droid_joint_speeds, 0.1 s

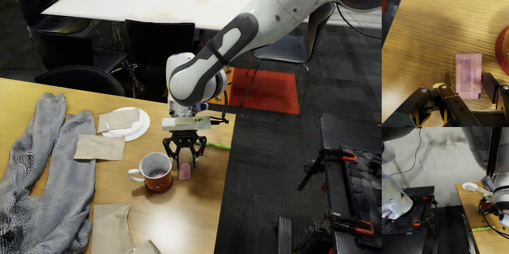R joints -32 60 23 -91 5 131 52, 602 -27 21, -17 48 -86, 96 29 -3, 47. Camera 471 423 683, 17 -67 -72, -97 -25 0

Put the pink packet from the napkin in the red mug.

[0.01, 0.06, -0.01, 0.05, -0.01, 0.01, -0.01, 0.47]
